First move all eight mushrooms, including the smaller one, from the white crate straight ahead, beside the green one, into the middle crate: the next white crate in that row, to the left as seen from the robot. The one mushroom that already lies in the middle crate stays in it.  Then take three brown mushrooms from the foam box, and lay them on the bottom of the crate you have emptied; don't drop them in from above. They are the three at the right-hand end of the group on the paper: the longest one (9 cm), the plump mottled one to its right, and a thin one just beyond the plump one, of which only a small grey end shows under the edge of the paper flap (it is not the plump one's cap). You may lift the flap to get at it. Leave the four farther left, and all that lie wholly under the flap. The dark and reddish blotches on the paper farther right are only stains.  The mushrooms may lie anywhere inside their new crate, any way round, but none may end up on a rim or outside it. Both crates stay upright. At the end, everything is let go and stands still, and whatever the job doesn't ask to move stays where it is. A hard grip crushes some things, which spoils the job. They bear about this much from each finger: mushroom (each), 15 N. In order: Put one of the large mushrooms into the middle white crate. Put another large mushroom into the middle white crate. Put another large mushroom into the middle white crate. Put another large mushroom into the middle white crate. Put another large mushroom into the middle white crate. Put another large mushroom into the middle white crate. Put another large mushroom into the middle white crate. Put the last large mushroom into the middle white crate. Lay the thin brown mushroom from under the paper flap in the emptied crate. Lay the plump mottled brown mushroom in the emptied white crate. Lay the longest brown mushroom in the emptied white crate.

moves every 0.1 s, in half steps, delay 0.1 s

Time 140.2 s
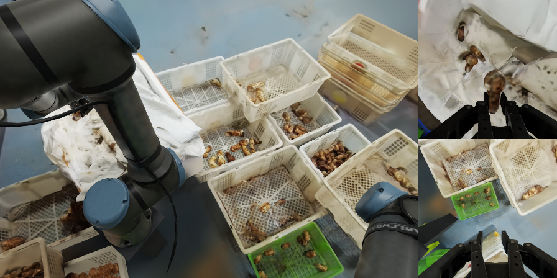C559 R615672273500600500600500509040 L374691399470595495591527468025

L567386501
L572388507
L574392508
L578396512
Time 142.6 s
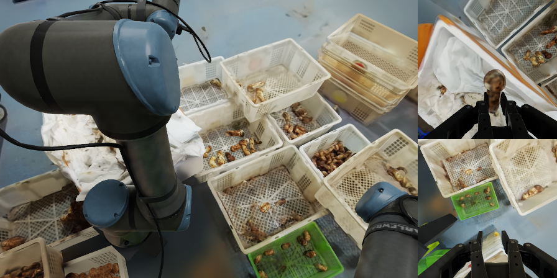C559 R615672273500600500600500509040 L455669427474597498592524468025

L676638499498500497500
L713672471
L689654470
L682658436
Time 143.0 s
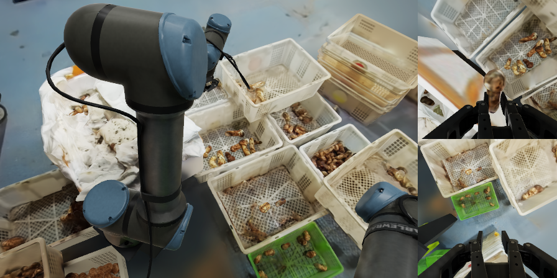C559 R615672273500600500600500509040 L496703424476597497592522467025

L699686395499500498500
L677666402
L650664378
L651686338498498501500
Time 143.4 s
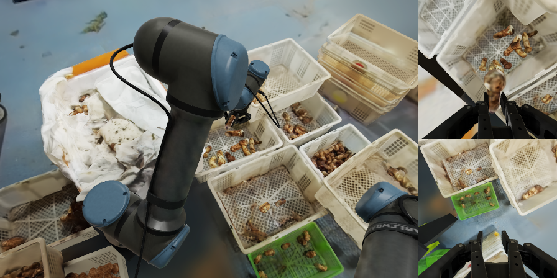C559 R615672273500600500600500509040 L522728410476597496592521467025

L629662351
L596652344498498504500
L585666315499500506500
L571644334
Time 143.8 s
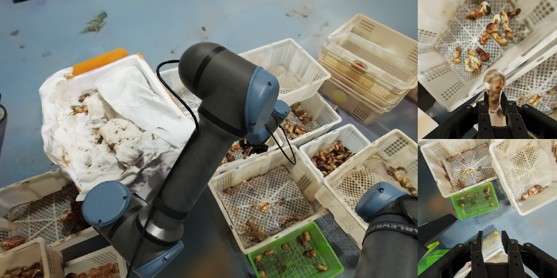C559 R615672273500600500600500509040 L548763376474597495592523468025

L539628344
L524630334499498503500
L516662287500500507500
L495628329500500507500
